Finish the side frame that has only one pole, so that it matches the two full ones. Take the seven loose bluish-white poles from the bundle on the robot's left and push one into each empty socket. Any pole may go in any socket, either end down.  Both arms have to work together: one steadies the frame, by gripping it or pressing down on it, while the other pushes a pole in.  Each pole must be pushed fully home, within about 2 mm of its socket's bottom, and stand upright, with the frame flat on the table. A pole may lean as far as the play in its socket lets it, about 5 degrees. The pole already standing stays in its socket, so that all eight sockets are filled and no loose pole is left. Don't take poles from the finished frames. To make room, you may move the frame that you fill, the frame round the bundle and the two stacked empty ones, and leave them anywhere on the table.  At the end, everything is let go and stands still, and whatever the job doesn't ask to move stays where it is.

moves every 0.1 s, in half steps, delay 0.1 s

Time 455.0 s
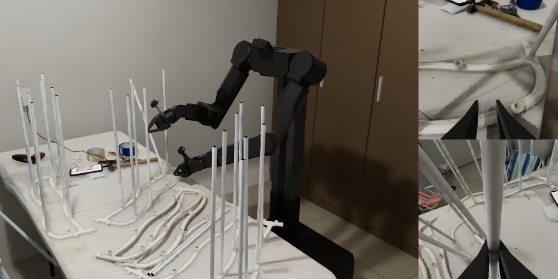C520 R429664716421540454461526589010e498666802 L458724736423551539545500589022e560668688

R501518506 L516530494497500493500
R498522506 L519528496497500493500
R493522510 L517524497
R488524511 L512516501
R509520501508502503491 L512514501
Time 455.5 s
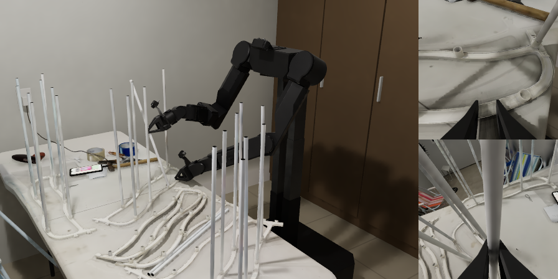C520 R429664717421538452460527588010e500667803 L460729734425555537544500590022e560668688

R531514490514502512491 L511514502e497496493
R557510469515498517491 L509512501e496496492
R570504460514496519491 L511514495
R563508463510496514491 L509512487
R557512466509496511491 L507510486
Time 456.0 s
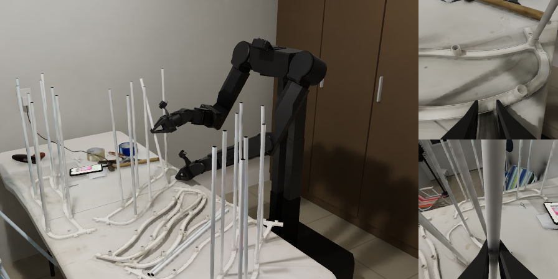C520 R436663714415530458460513591010e501668801 L461729735425554538545500589023e559667688

R554514466509496508491 L507510486
R553516468507496507491 L507510486
R546516471507496504491 L509510487
R534518477504496501491 L508510488
R531520480504496498491e522512486 L507510490
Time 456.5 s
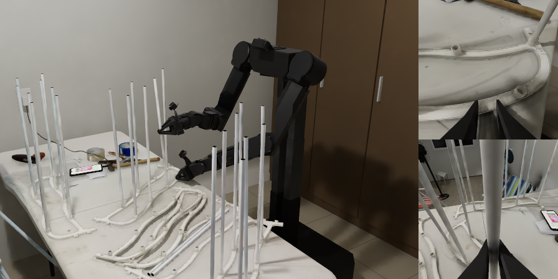C520 R444662710412524459459504591010e504670798 L461729735425554538545500589023e559667687

R531520480506496499491 L506510492e495494489
R532522481504498501491 L507510490e496494488
R528522483 L507510490
R529524481506496499491 L507510490
R521528483505496496491 L508510491
